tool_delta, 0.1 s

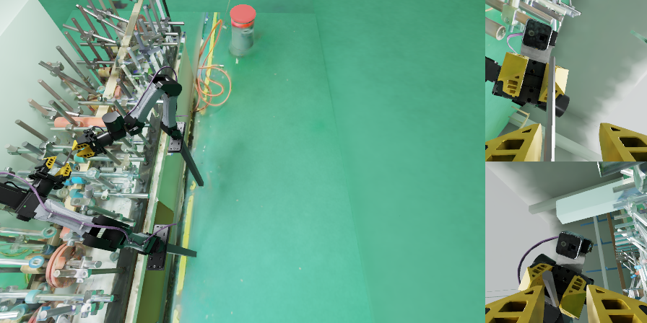R -675 811 427, -74 -19 -64, 5 94 -34, 25. L -686 762 353, 12 16 98, -43 -88 20, 36. Camera 2034, 0 91 42, 100 0 0

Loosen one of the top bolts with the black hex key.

R500489506502499500499 L498500501500498499491
